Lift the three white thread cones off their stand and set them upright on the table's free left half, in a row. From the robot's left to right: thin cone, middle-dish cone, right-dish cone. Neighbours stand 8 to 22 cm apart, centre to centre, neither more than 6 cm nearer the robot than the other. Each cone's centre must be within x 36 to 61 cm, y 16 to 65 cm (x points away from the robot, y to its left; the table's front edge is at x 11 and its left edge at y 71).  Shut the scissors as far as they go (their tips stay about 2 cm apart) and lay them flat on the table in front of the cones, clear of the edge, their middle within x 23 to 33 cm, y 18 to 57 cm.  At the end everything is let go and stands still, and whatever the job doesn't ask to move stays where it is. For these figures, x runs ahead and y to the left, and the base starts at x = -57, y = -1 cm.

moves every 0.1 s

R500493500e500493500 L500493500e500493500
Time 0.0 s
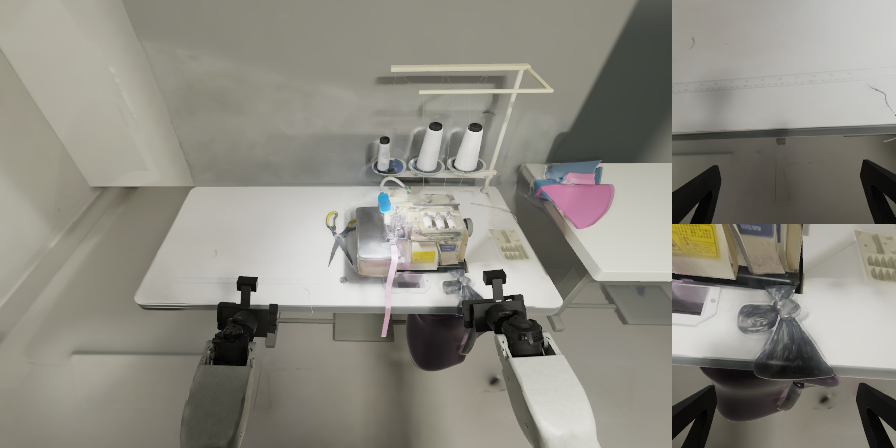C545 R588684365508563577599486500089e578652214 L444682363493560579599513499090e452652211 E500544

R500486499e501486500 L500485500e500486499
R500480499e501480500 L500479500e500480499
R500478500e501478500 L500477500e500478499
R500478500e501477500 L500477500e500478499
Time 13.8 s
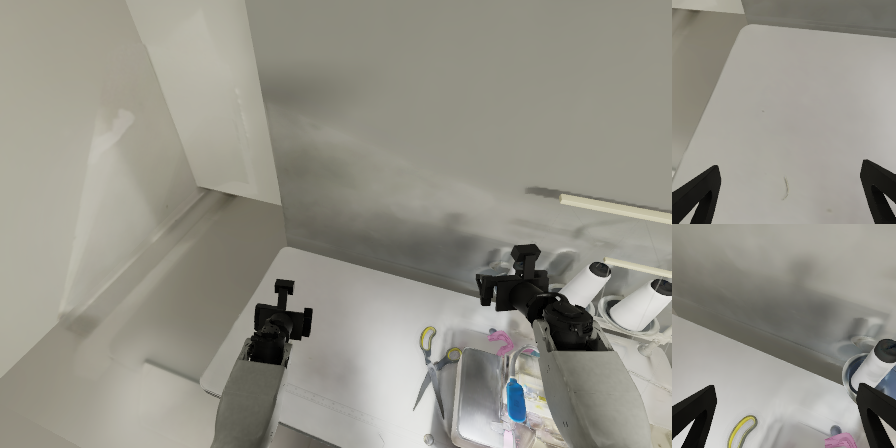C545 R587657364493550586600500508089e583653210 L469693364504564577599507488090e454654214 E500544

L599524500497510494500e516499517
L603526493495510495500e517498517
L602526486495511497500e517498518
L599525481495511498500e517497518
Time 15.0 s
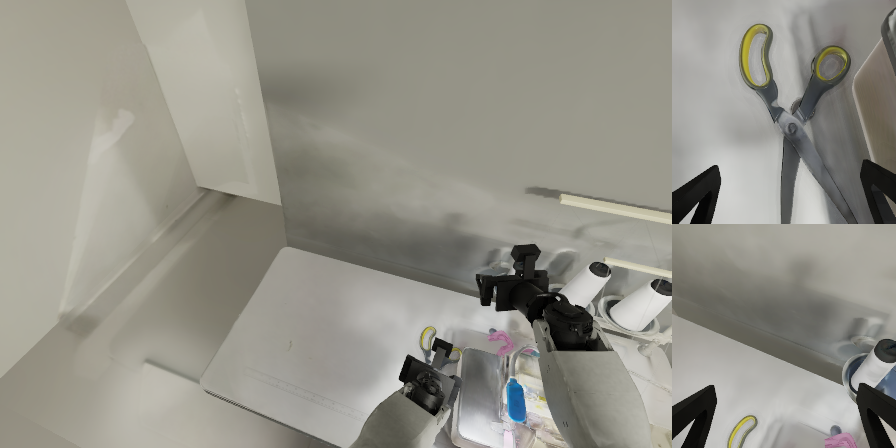C545 R587657364493550586600500508089e583653210 L557724335530577557588501452090e468652229 E500544

L506499500e502498503
L502497502
L502496502
L502496501
L502496501
L502497501
L502497501
L502497501
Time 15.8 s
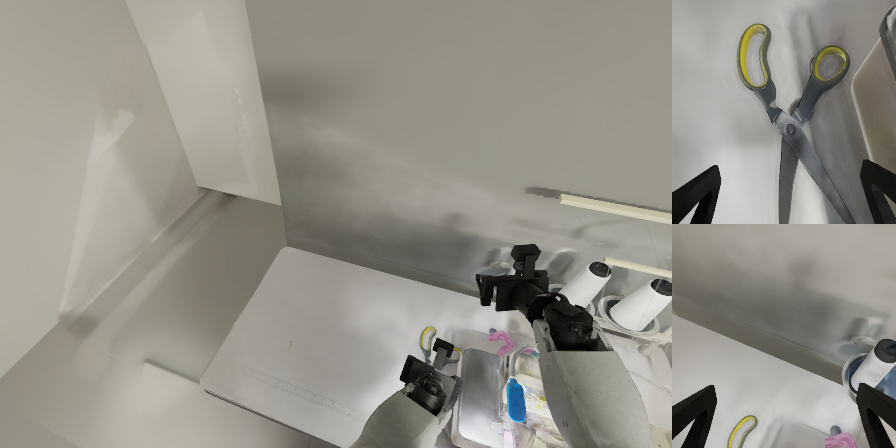C545 R587657364493550586600500508089e583653210 L557724335530577557588501453090e468652230 E500544

L502497500
L501498500
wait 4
L502507506501503500500
L503514513503505499500
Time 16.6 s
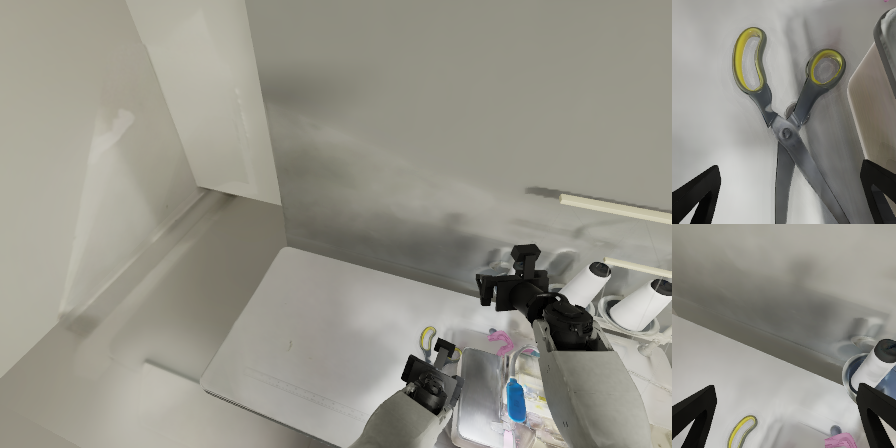C545 R587657364493550586600500508089e583653210 L559725336532576557587500451090e469652232 E500544

L503523522504508498500
L501526528505509498500
L499521525504507500500
L500513520503505500500
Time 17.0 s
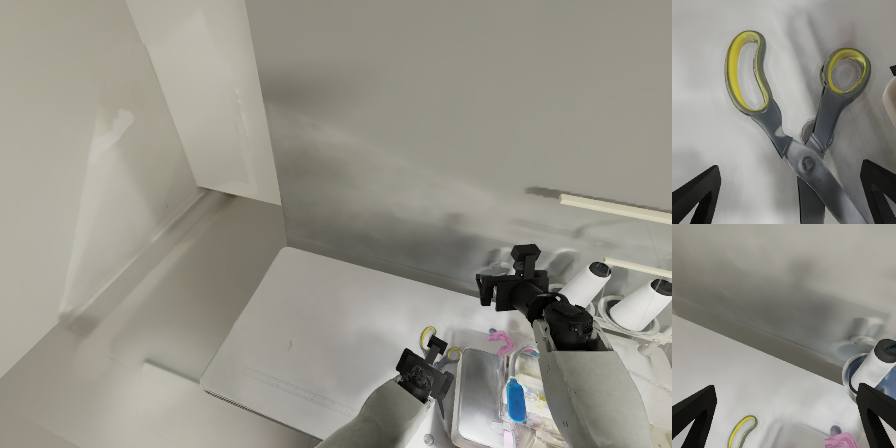C545 R587657364493550586600500508089e583653210 L559735345540572557581501442090e471649242 E500544

L504504509502503499500
L504500502
hold
hold
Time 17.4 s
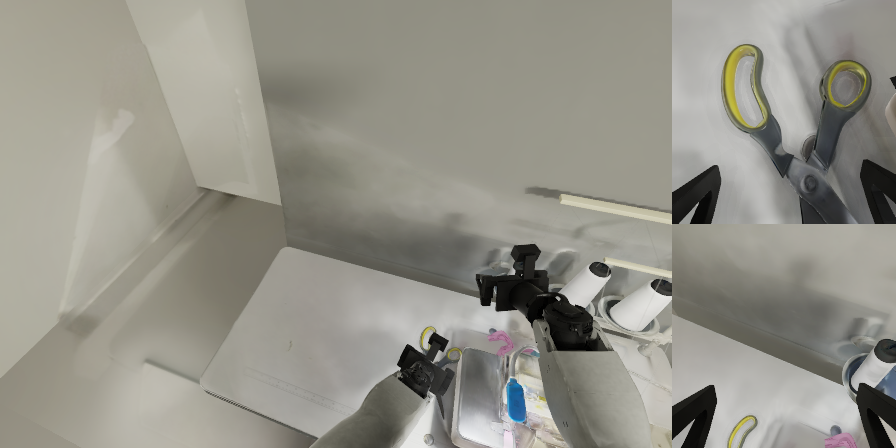C545 R587657364493550586600500508089e583653210 L560736347542571557580501440090e473648244 E500544

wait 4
L503504501
L506509503
L507510505
L509505509
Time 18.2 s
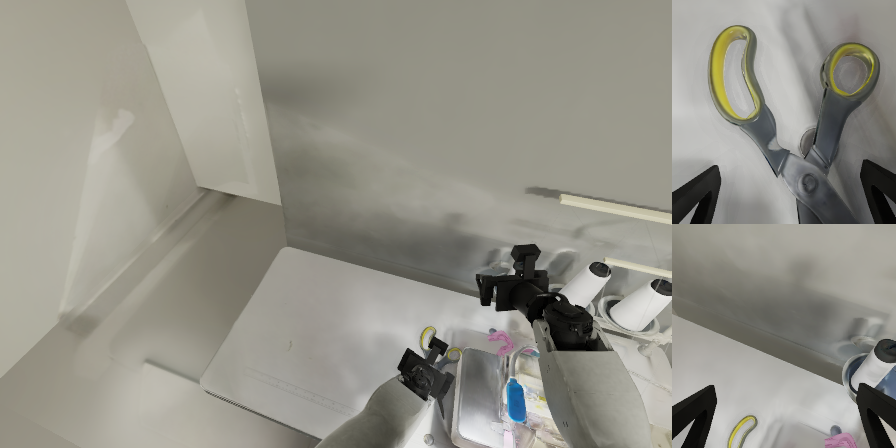C545 R587657364493550586600500508089e583653210 L561741347541571557580501441090e476647246 E500544

L506499509
L504496505
L502497502
hold
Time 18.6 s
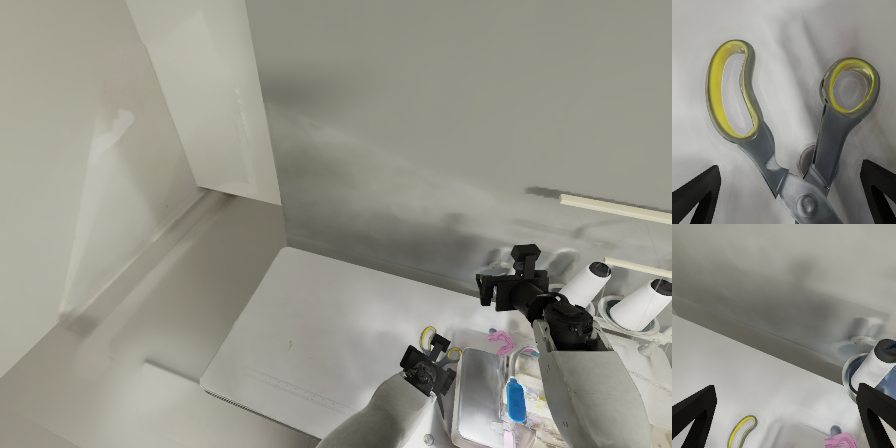C545 R587657364493550586600500508089e583653210 L563741348541571557580501441090e479646248 E500544

hold
L500498501
L500498501
L500498501
L500498501
L500498501
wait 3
L501500500
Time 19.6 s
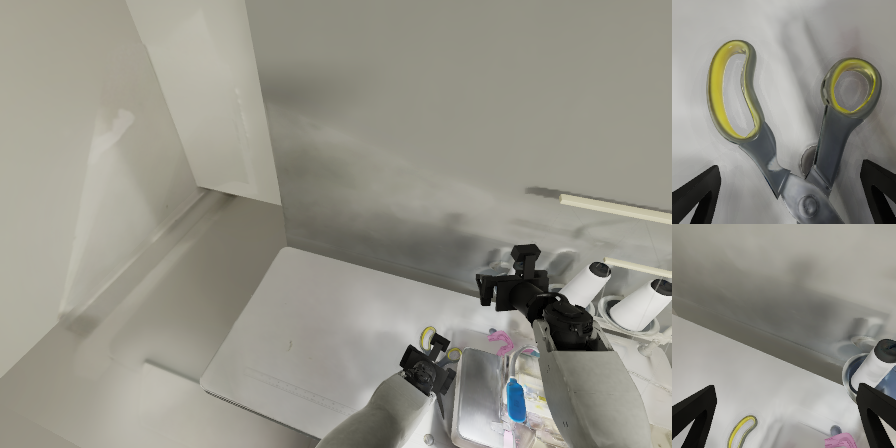C545 R587657364493550586600500508089e583653210 L563741349541571557580501440090e479646248 E500544

L502502502
L501501502499500500460
L501498501500500500460
L500498501500500500460
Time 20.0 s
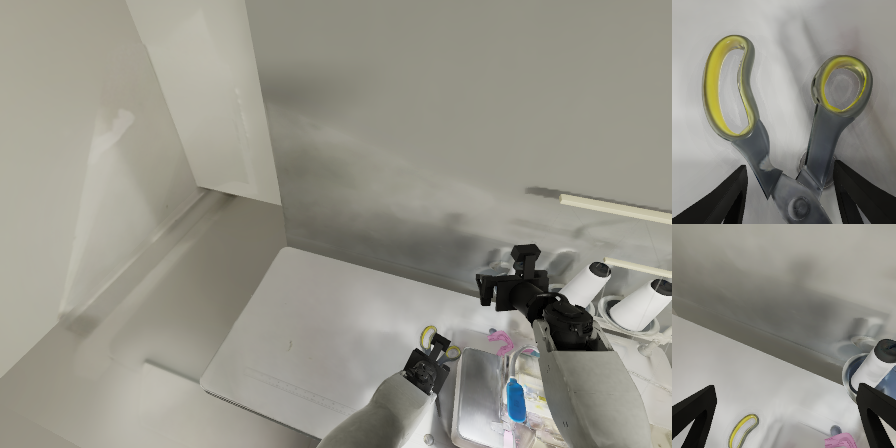C545 R587657364493550586600500508089e583653210 L564741349542571557580501440047e480645249 E500544

L499499500500500500460
L499499500500500500461
L499500500500500501464
L498500500500500500464
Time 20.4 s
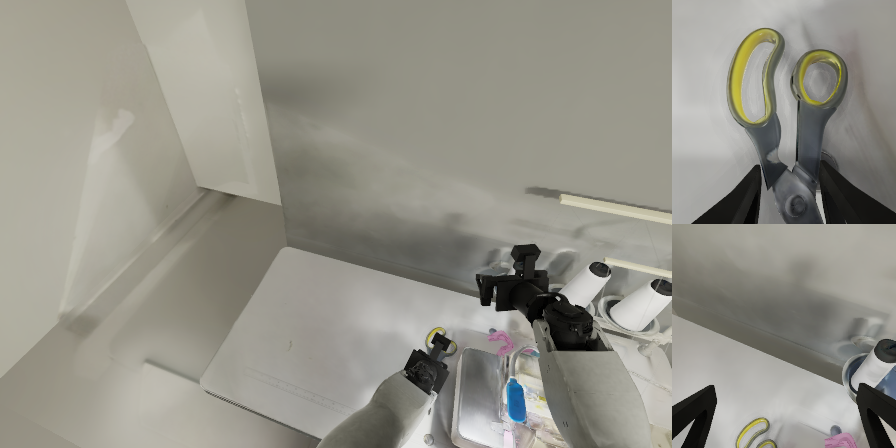C545 R587657364493550586600500508089e583653210 L564741349542571557580501440037e480645249 E500544

L499499500500500500464
L490497503
L482494506
L475487508
L468483510500499501478
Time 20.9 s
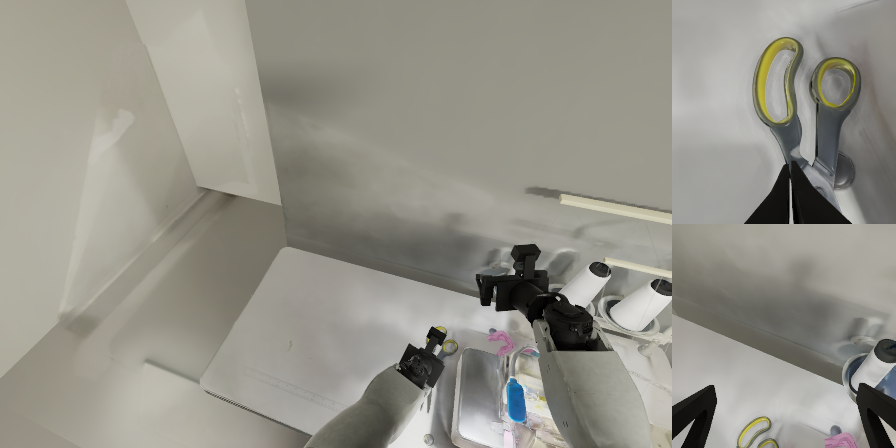C545 R587657364493550586600500508089e583653210 L559736352542570557580501439001e474646249 E500544

L473485507e468502500
L480489503e475501501
L489494501
L495498501
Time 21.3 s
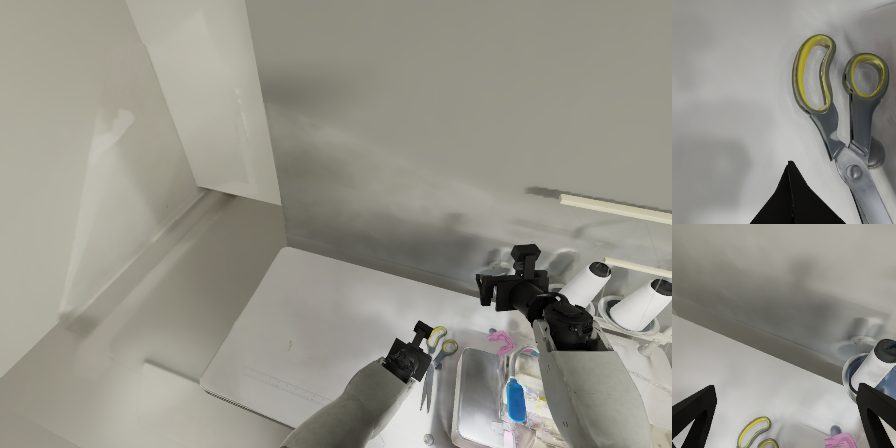C545 R587657364493550586600500508089e583653210 L552733354542571557580501440000e465647248 E500544

hold
L501499499
L501498499
L501498499
hold
L507500496500499500520
L514501492500498500520
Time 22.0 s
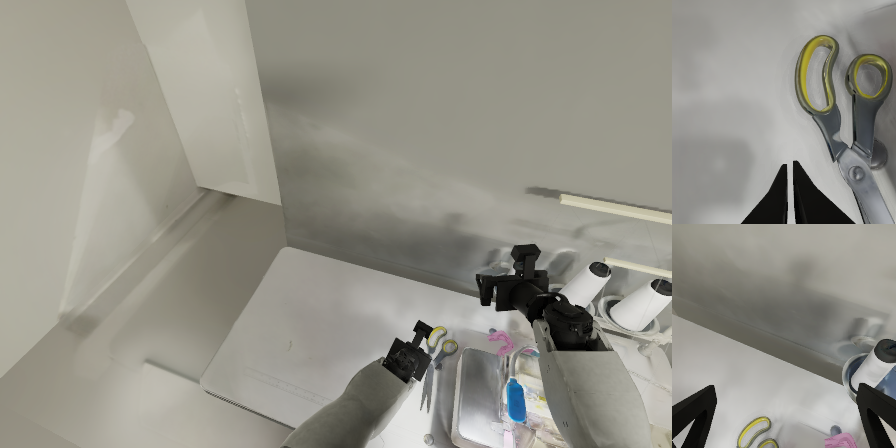C545 R587657364493550586600500508089e583653210 L552733354540571558581502441011e466647248 E500544

L522502488499498499537
L524503485499497499523
L522504487500497499532
L521506489500498499521
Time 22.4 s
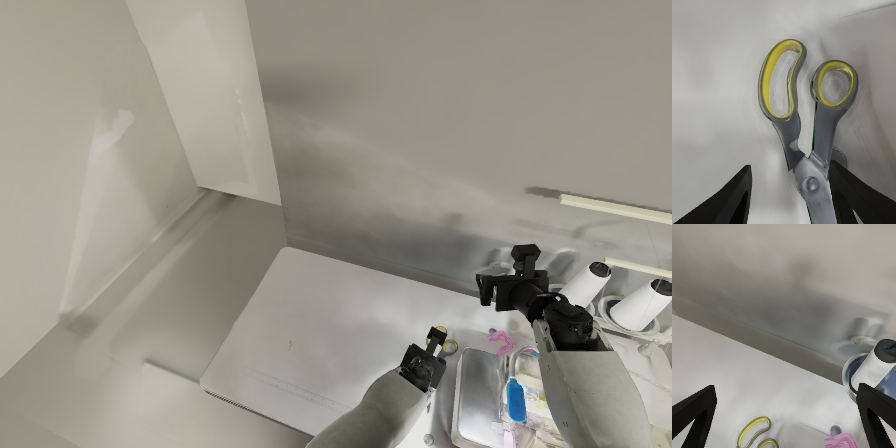C545 R587657364493550586600500508089e583653210 L561734350539570559583501444054e474647246 E500544

L516510497499498500516
L513511504499499500506
L511508508
L508503512
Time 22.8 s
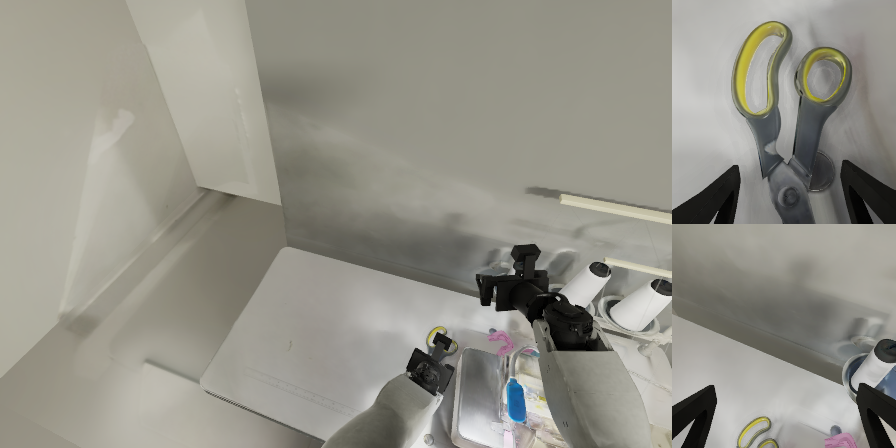C545 R587657364493550586600500508089e583653210 L564740350538572559584501446065e482645249 E500544

L507502510e511489516
L506503507e510490515
L501500506
L500497505
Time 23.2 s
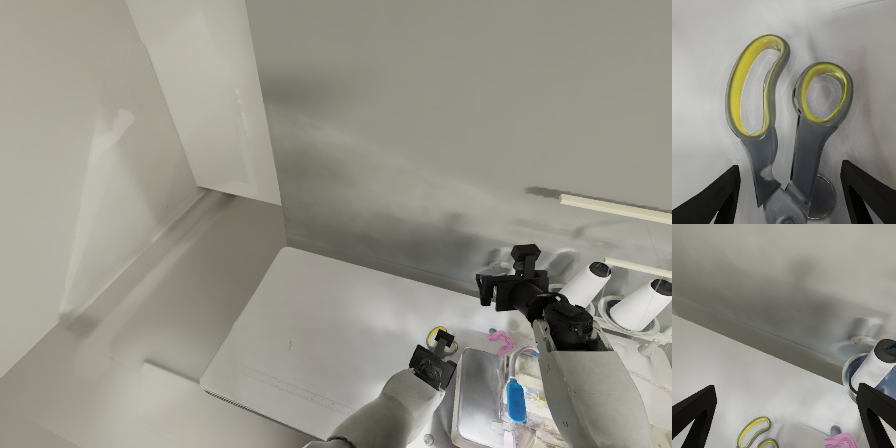C545 R587657364493550586600500508089e583653210 L567741352538571559584500445065e485642253 E500544

L499499502
hold
hold
L501497501
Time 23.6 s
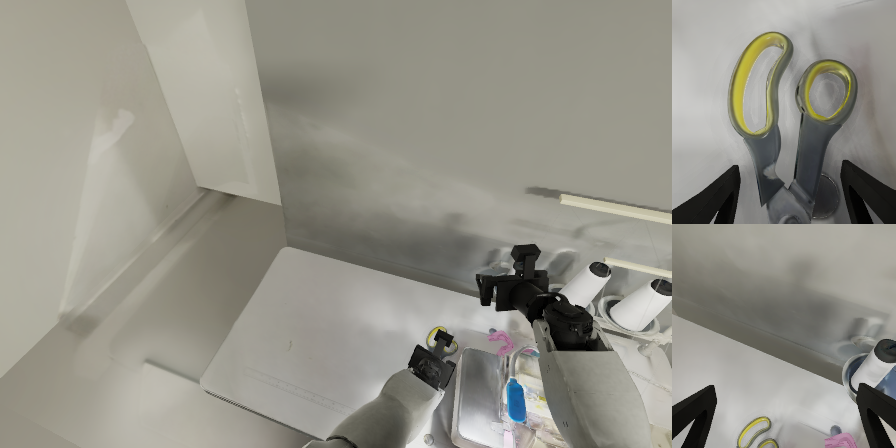C545 R587657364493550586600500508089e583653210 L566742352538571559584501446065e485642253 E500544

L501497501
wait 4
L500499500
L501500501
L500500501500500500460
L501499501500500500460
L500499500500500500460
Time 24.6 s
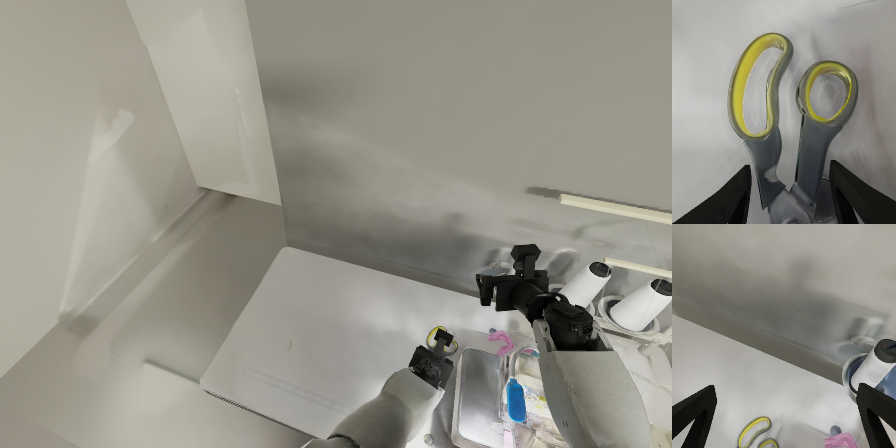C545 R587657364493550586600500508089e583653210 L566742352538571559584501445050e486642253 E500544

L500498500500500500460
L500498500500500500460
L500499500501500500460
L500490500
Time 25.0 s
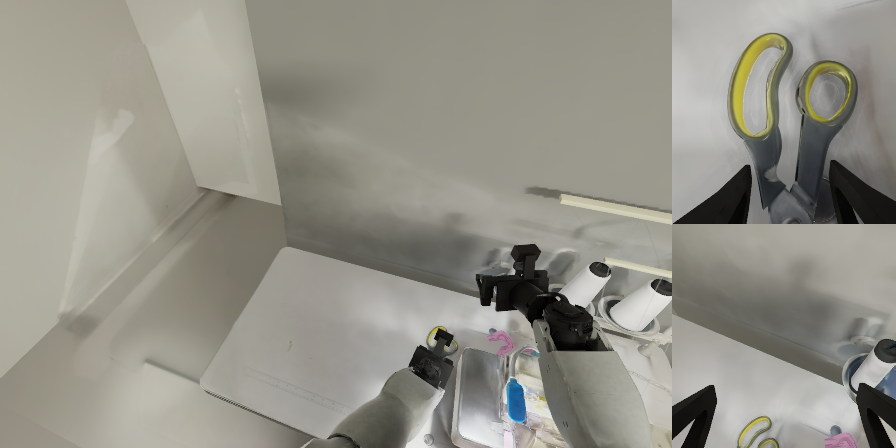C545 R587657364493550586600500508089e583653210 L567741352538571559584501445049e485642253 E500544

L500480500
L501477500500500500460
L497483499500499500463
L494494498500499501484
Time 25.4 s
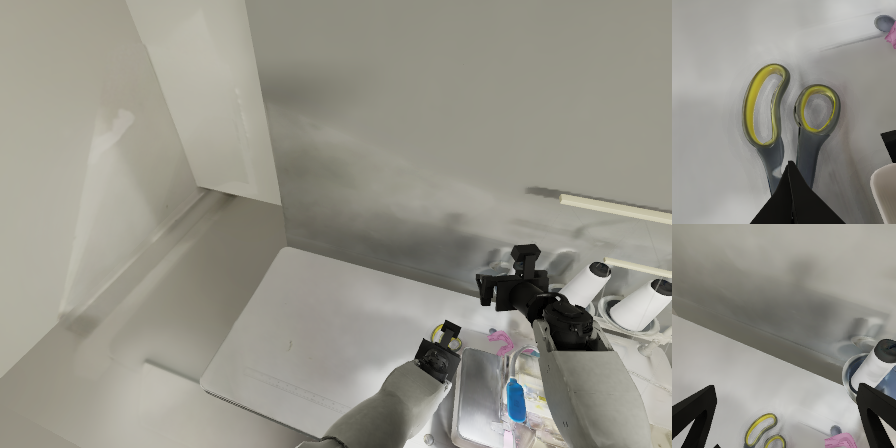C545 R587657364493550586600500508089e583653210 L569731354539570560583501445000e481644252 E500544

L494502496e491500501
L495504496e494499503
L496502498
L496499503
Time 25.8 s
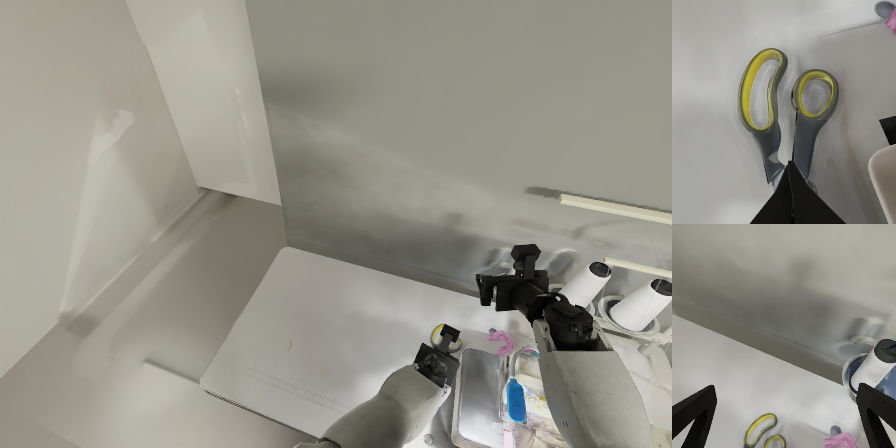C545 R587657364493550586600500508089e583653210 L568733352539571559584500445000e479644252 E500544

L496499503
L498499501
hold
hold
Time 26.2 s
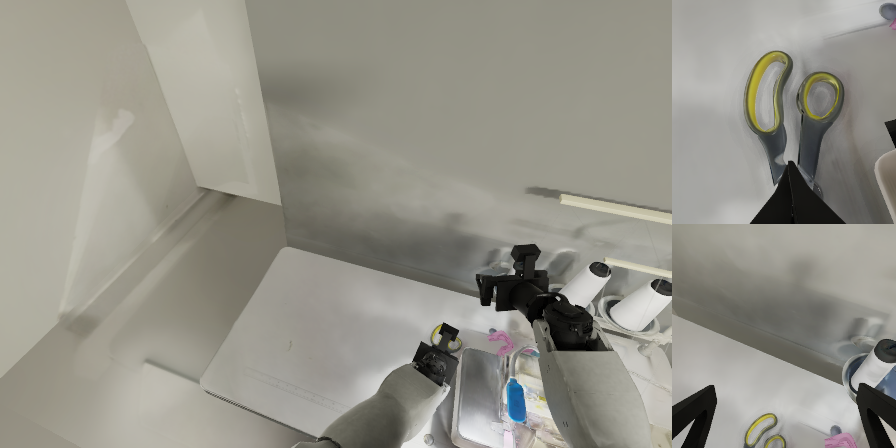C545 R587657364493550586600500508089e583653210 L568733352538571559584501445000e479644252 E500544

hold
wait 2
L501501500500500500527
L502503501500500500527
L503504501499501500540
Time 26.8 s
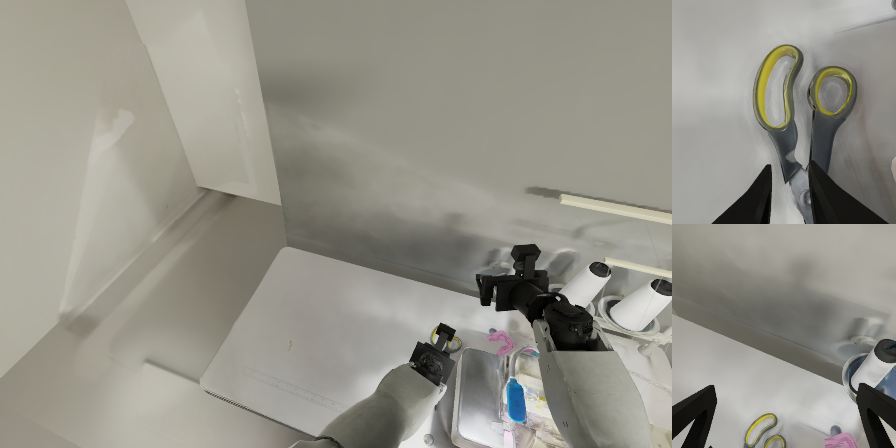C545 R587657364493550586600500508089e583653210 L565735353537571560584502446030e479644253 E500544

L506502500499501499530
L509500500500501499525
L509501501501501499511
L509506501
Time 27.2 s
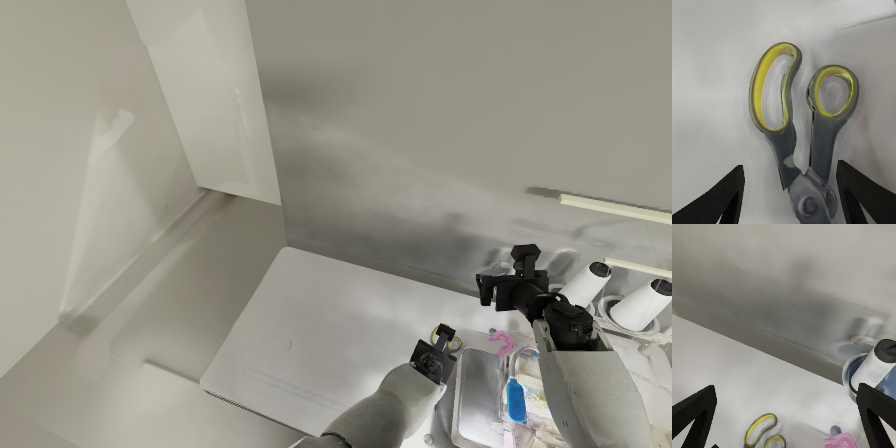C545 R587657364493550586600500508089e583653210 L567737354538571560584501446059e482642254 E500544

L508511501
L508510501
L509506500e514490509
L506504497e507494506
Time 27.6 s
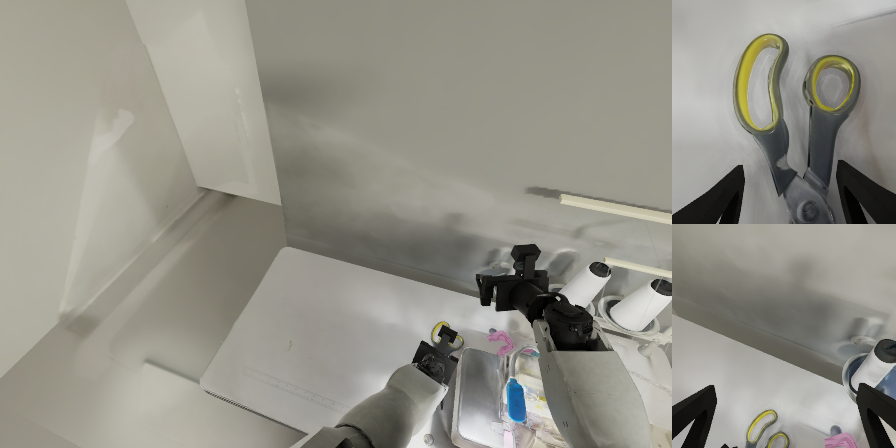C545 R587657364493550586600500508089e583653210 L569741354539570560583501445059e488639257 E500544

hold
hold
hold
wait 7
L501499501
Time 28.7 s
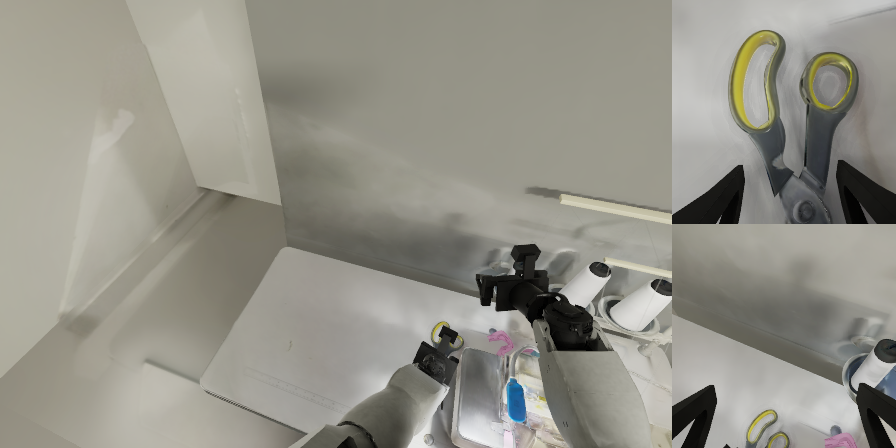C545 R587657364493550586600500508089e583653210 L569741354538571559583501445059e489639258 E500544

L502499502500502500500
L501499504
L500500500500500500500 B500500500
L500500500
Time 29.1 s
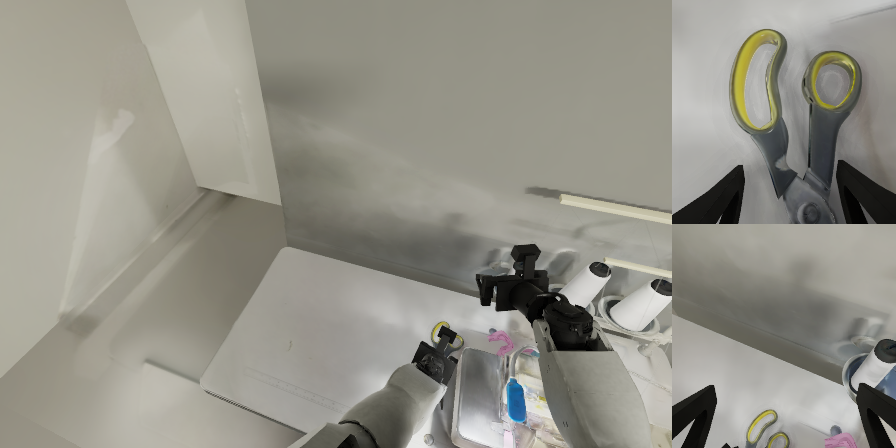C545 R587657364493550586600500508089e583653210 L569742355539570559583501444059e489638258 E500544

hold
hold
L500499500500500500495
L500498500500500500495
L500498500500500500492
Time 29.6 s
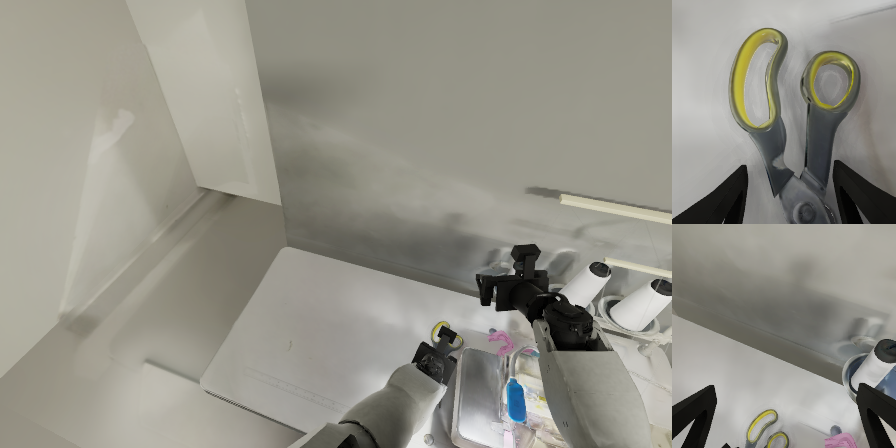C545 R587657364493550586600500508089e583653210 L569742355539570559583501444053e489638258 E500544

L500499500500500500492
L501499500500500500492
L501498500500500500492
L499499500500500500492
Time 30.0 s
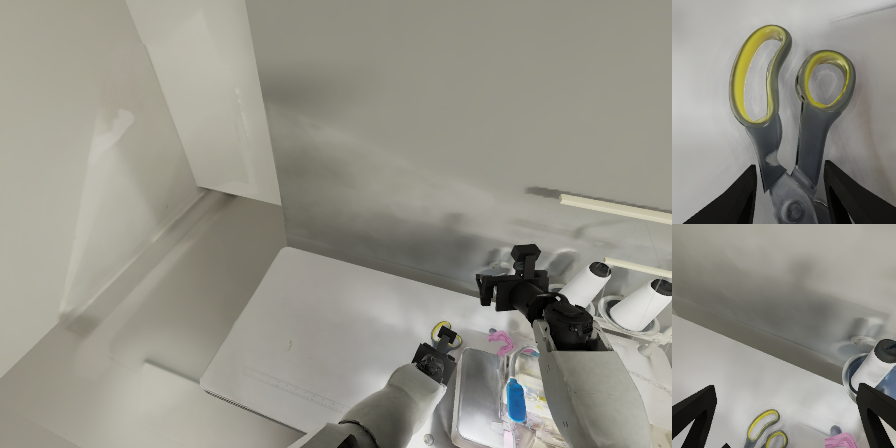C545 R587657364493550586600500508089e583653210 L569742355539570559583501444043e489638258 E500544

L499499500500500500492
L500499500500500500495
L501499500500500500495
L501498500500500500506
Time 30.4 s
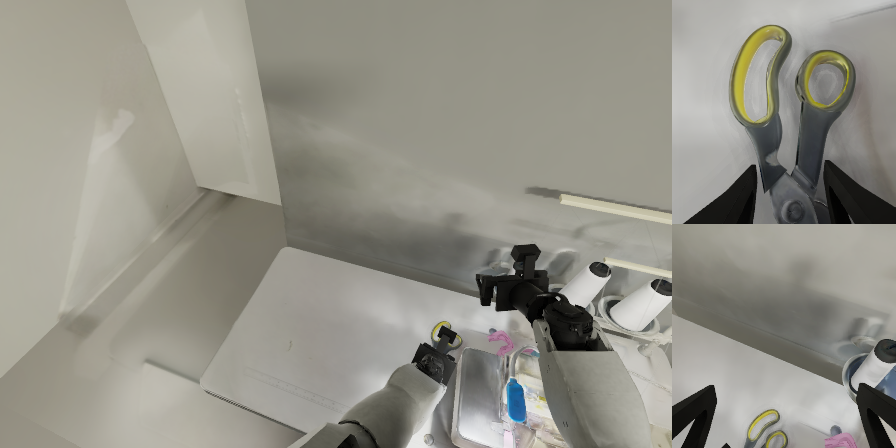C545 R587657364493550586600500508089e583653210 L569742355539570559583501444043e489638258 E500544

hold
hold
hold
L496498500500502500500
L493497499500504500500
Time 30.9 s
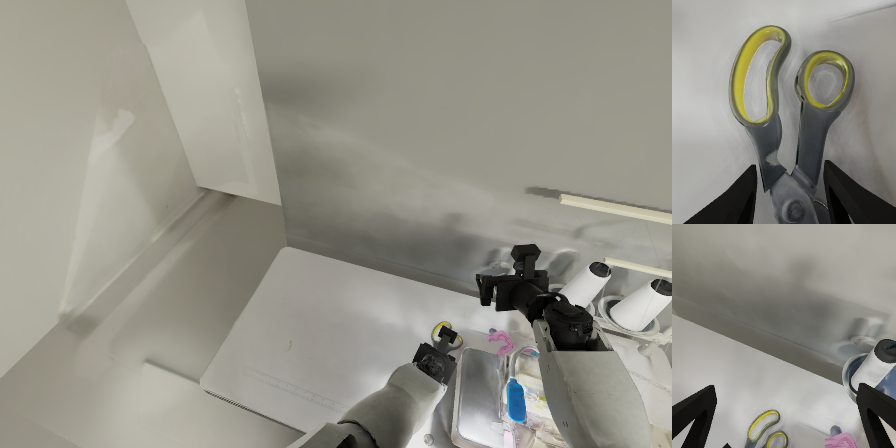C545 R587657364493550586600500508089e583653210 L570741355540570558582501443041e488639258 E500544

L485496498500507500500
L475499497500509501506
L468503496500511501500
L465505496500512501506
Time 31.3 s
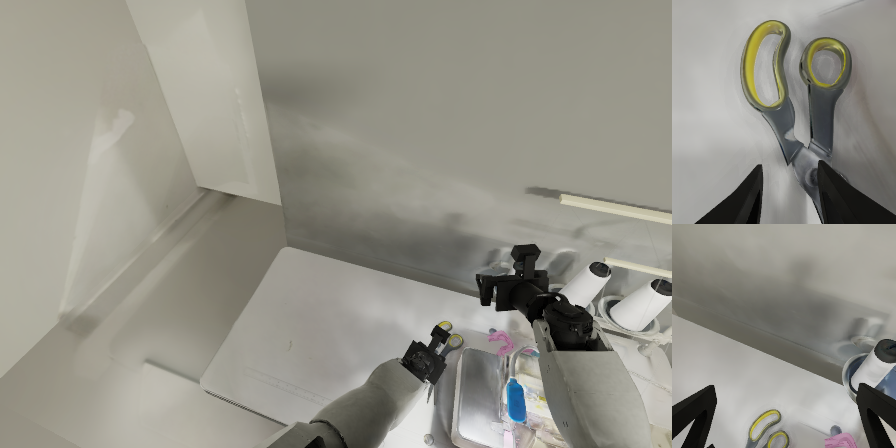C545 R587657364493550586600500508089e583653210 L563740353549570552573500432035e475641259 E500544

L466503496500512501506
L468501497501512501500
L472499500501510501507
L476498502501509501500
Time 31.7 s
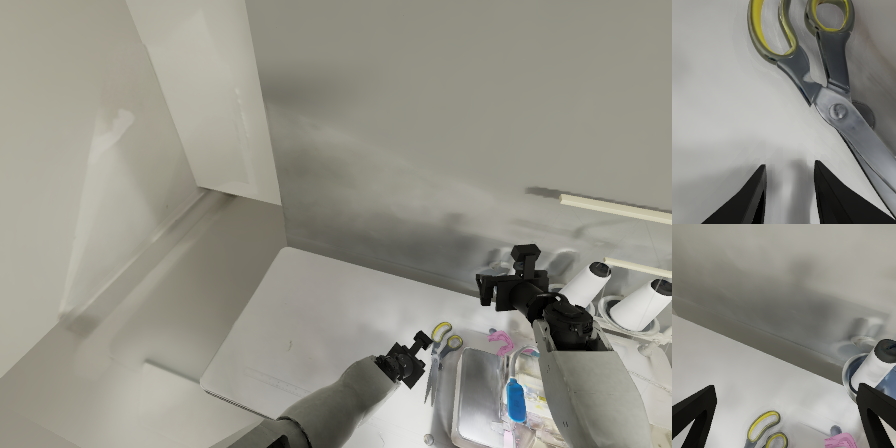C545 R587657364493550586600500508089e583653210 L552742350556571543561500421030e462642260 E500544

L486497502501505500500
L495497502
L499498501
L502497500
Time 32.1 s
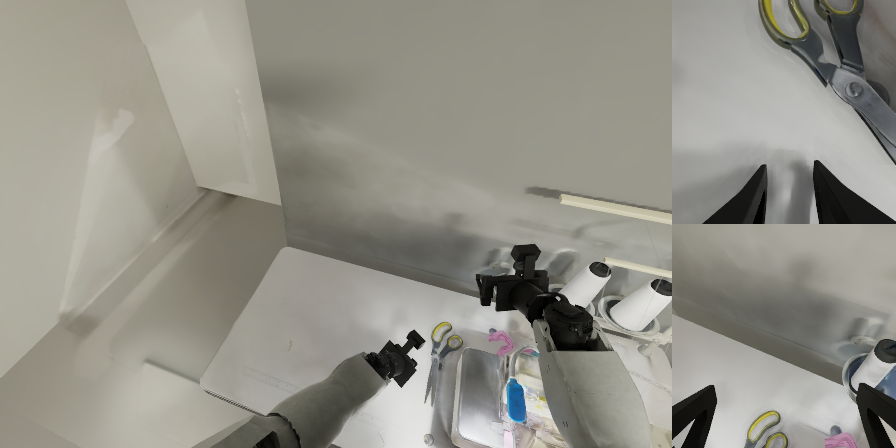C545 R587657364493550586600500508089e583653210 L548742351557571542559501419030e459642261 E500544

L502498499
L502498499
L502498500
L502498500
L501498500
L501498500
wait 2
L500492499498498502514
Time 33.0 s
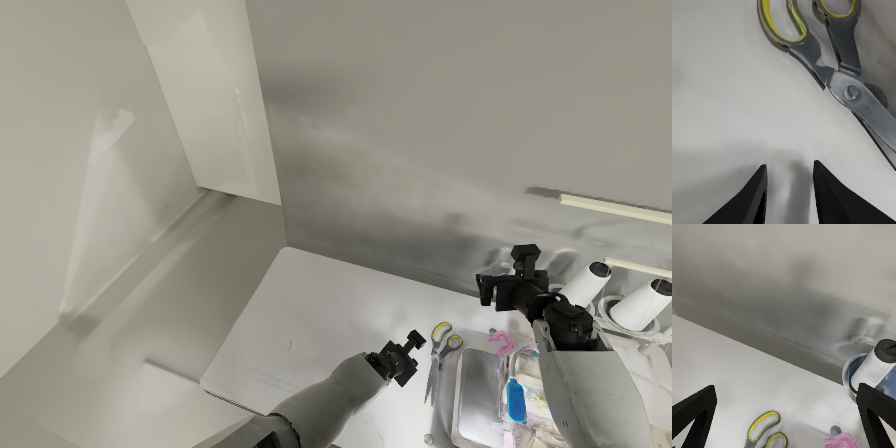C545 R587657364493550586600500508089e583653210 L549741351556571542559501419032e459642261 E500544

L502485499496496504505
L504484498494494506510
L502489499493492507506
L502494497491491508516
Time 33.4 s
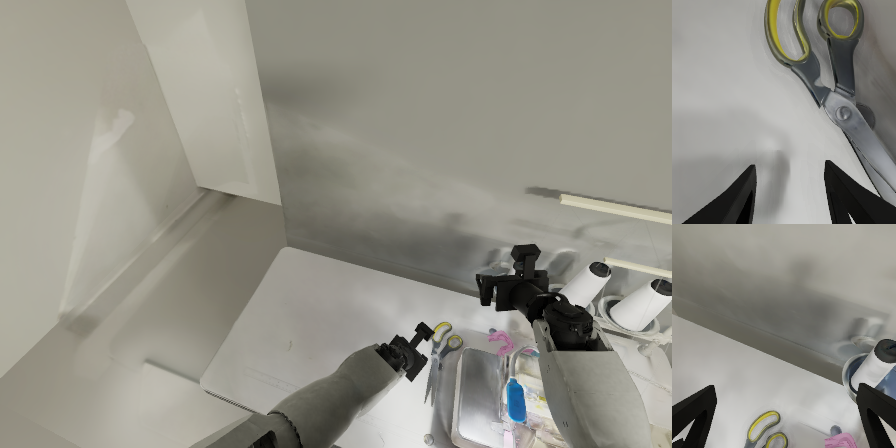C545 R587657364493550586600500508089e583653210 L550736352546579541566501425046e459642261 E500544

L503497495491491508512
L509495494491491507518
L513493494491492507513
L511494495491492507518
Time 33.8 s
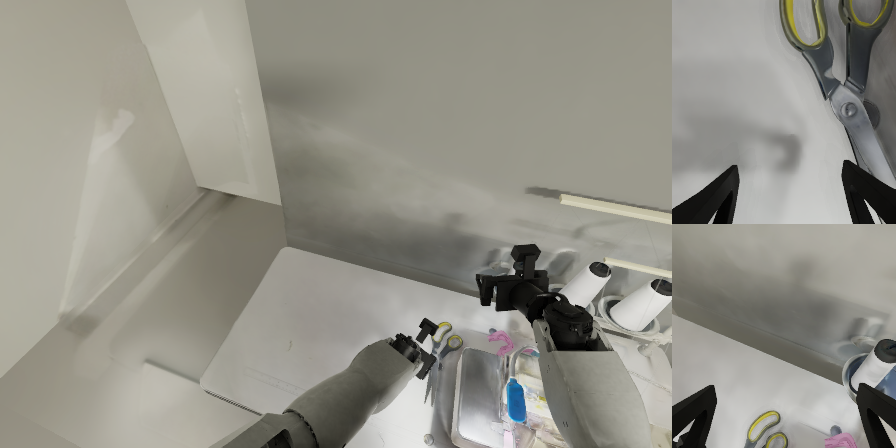C545 R587657364493550586600500508089e583653210 L551735350531588535575500434069e465641261 E500544

L509494496491491508512
L506496497492492507513
L507497495494494505508
L505498496497497502500
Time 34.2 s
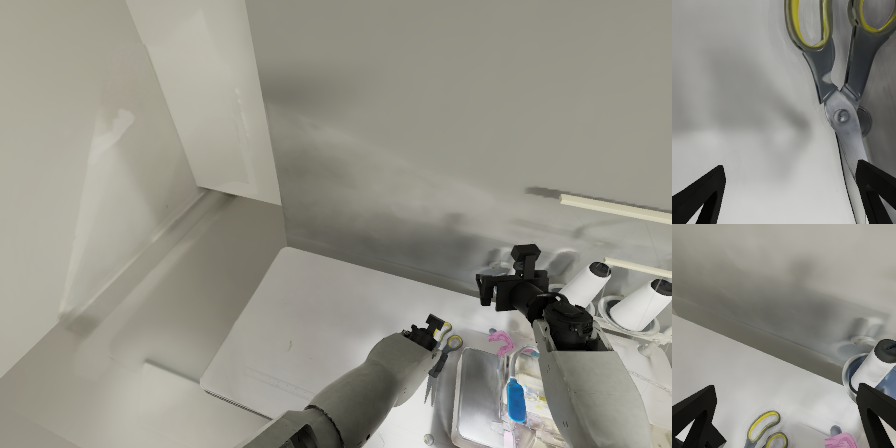C545 R587657364493550586600500508089e583653210 L554733350519593530581502442084e474640261 E500544

L501499498e499497504
L499501498e496497504
L494501501
L493498505
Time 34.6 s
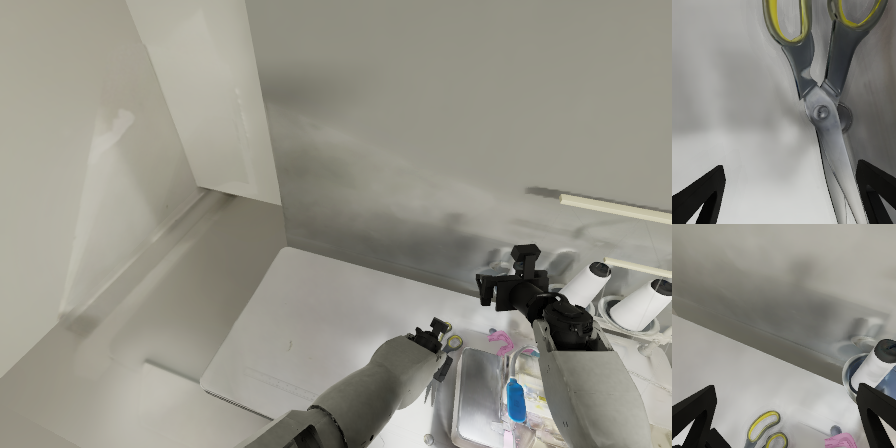C545 R587657364493550586600500508089e583653210 L556734347520594528582500442084e474640261 E500544

L495498505
L497500502
hold
hold
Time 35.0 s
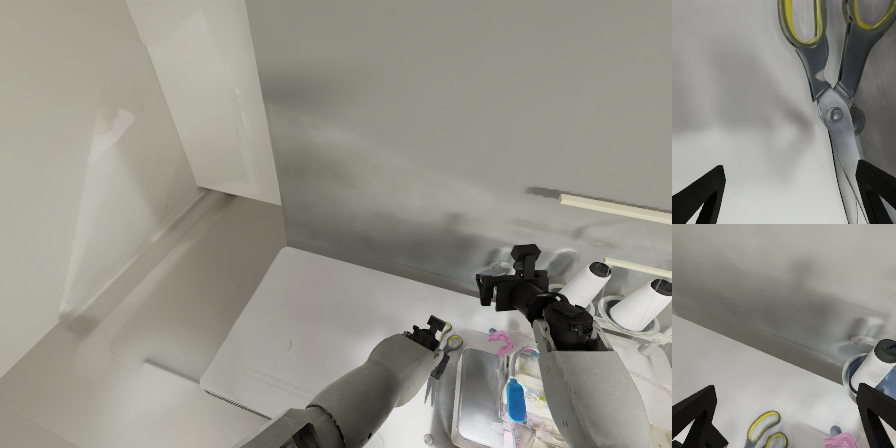C545 R587657364493550586600500508089e583653210 L554734349519594529582501443084e474640262 E500544

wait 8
L497498496 B504497500
L494498492 B508495500
L492499489 B512492500
L490503485 B515490500
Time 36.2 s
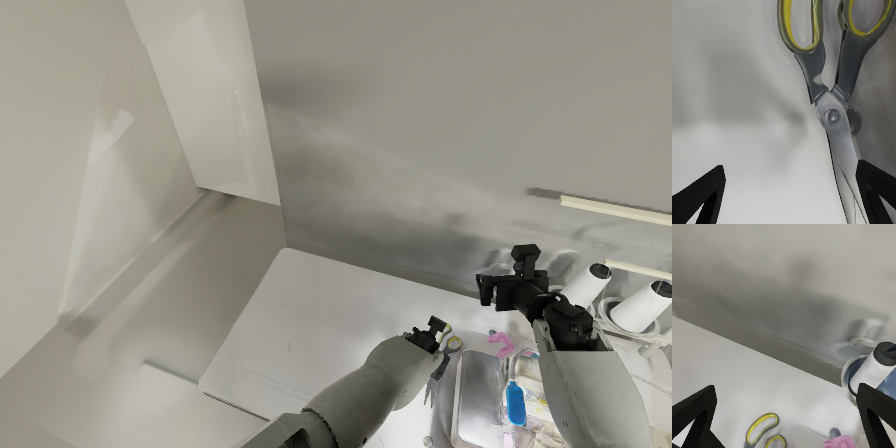C545 R584654364494550586600500507089e578650211 L550729347520593530581501441084e467638261 E500544

L490504485 B516489500
L490502487 B516489500
L491501488 B516489500
L491501487 B516489500
